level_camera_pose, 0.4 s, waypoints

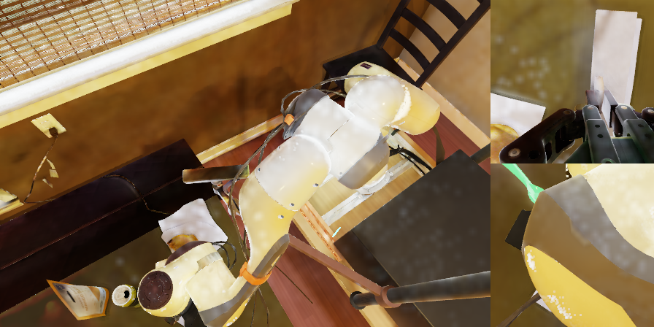R -167 943 34, 0 100 -1, -48 -1 -88, 9. Camera 1040, 0 89 45, 100 0 0
R458736259500600499452499412009

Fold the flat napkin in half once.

R452741250499600497451497413000
